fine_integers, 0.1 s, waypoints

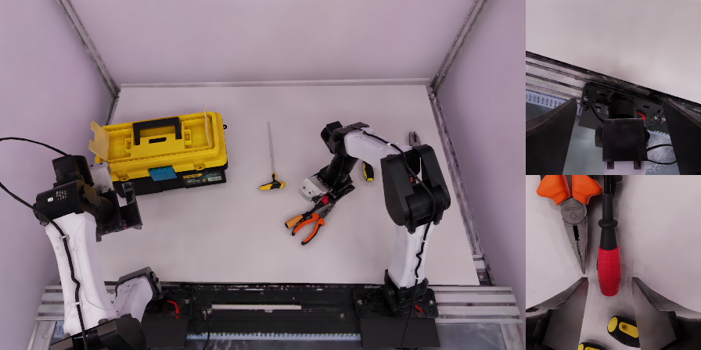R 308 -171 29, -22 26 -94, 74 67 1, 46. L 131 360 196, 32 10 -94, 31 -95 0, 88. Camera -172 -7 975, 50 3 -87, 1 -100 -3
30751,-17051,2906,-11461,-25775,-2075,4639,13098,36016,19620,-30113,-4780,-5182,8800

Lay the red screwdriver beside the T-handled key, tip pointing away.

30780,-17141,1844,-11626,-25627,-1965,4638,13161,36087,19604,-30171,-4730,-5036,8844
